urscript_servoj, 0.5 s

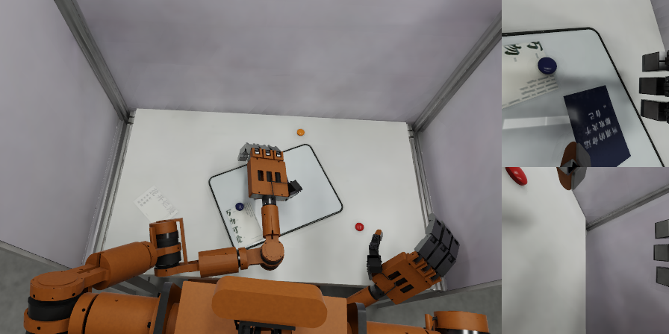R joints 91 -75 -139 -78 -116 112 130, 334 -428 94, 77 0 -63, -1 100 -1, 114, tips -129 -30 147, -226 -162 111, -204 -195 108, -176 -221 95. L joints -119 -114 -14 57 -116 83 -75, 476 -4 63, -19 12 -97, 58 82 -1, 100, tips -132 47 138, -192 158 117, -169 189 118, -140 213 106. Camera 1 30 1214, 42 2 -91, 10 -99 2
servoj([1.5890, -1.3085, -2.4254, -1.3665, -2.0187, 1.9550, 2.2613]) # right
rq_move(0) # right
set_thumb([-0.129, -0.030, 0.147]) # right
set_index([-0.226, -0.162, 0.111]) # right
set_middle([-0.204, -0.195, 0.108]) # right
set_ring([-0.176, -0.221, 0.095]) # right
servoj([-2.0756, -1.9947, -0.2440, 0.9974, -2.0317, 1.4533, -1.3128]) # left
rq_move(44) # left
set_thumb([-0.132, 0.047, 0.138]) # left
set_index([-0.192, 0.158, 0.117]) # left
set_middle([-0.169, 0.189, 0.118]) # left
set_ring([-0.140, 0.213, 0.106]) # left

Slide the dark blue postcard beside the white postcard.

set_index([-0.225, -0.162, 0.112]) # right
servoj([-2.0981, -1.9673, -0.2617, 1.0418, -2.0191, 1.4491, -1.3448]) # left
rq_move(46) # left
set_thumb([-0.132, 0.048, 0.138]) # left
set_ring([-0.139, 0.212, 0.107]) # left
